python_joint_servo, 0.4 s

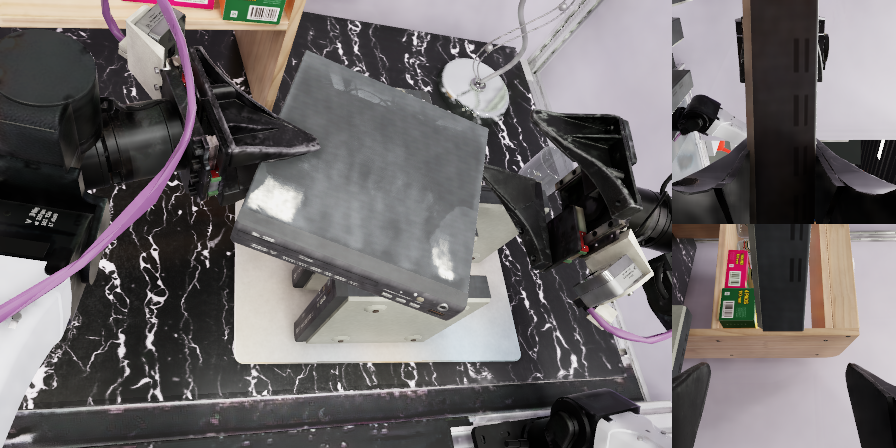R joints 3 53 37 16 -72 -89, 262 -137 335, 25 97 0, 0 0 100, 87. L joints -11 68 45 23 63 -90, 252 88 336, 28 -96 0, 0 0 100, 33. Camera 5 202 697, 42 -33 -85, -14 -94 29
right.servo_j([0.048, 0.921, 0.639, 0.286, -1.261, -1.554])
right.gripper.move(0.087)
left.servo_j([-0.194, 1.186, 0.779, 0.404, 1.092, -1.578])
left.gripper.move(0.033)

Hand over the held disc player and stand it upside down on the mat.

left.servo_j([-0.194, 1.186, 0.776, 0.393, 1.085, -1.571])
left.gripper.move(0.000)
